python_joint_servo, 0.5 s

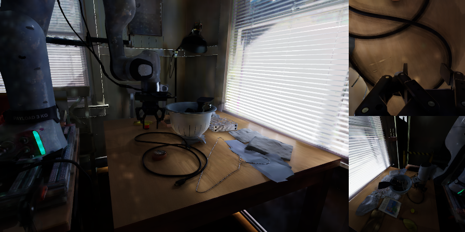R joints 11 20 4 -148 -9 166 -44, 406 129 79, -3 -1 -100, -93 35 3, 61. Camera 154 -671 373, 41 87 -28, 90 -43 1
arm.servo_j([0.193, 0.343, 0.077, -2.578, -0.164, 2.891, -0.771])
arm.gripper.move(0.061)

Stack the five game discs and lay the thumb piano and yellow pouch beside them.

arm.servo_j([0.007, 0.304, -0.039, -2.709, 0.000, 3.012, -0.649])
arm.gripper.move(0.069)
